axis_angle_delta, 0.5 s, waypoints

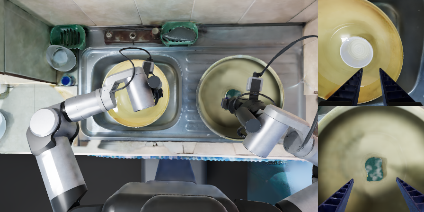R 327 -255 232, 36 -5 -93, -16 -99 0, 90. L 362 89 151, 8 -3 -100, -13 -99 2, 37. Camera 297 -7 1033, 1 7 -100, 0 -100 -7

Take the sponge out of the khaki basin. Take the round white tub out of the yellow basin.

right position: 0.6 -0.1 -5.9; rotation: -0.01 0.38 0.92 3.9; gripper: 9.0
left position: 0.1 -0.3 -6.7; rotation: 0.70 0.24 -0.67 1.2; gripper: 3.7
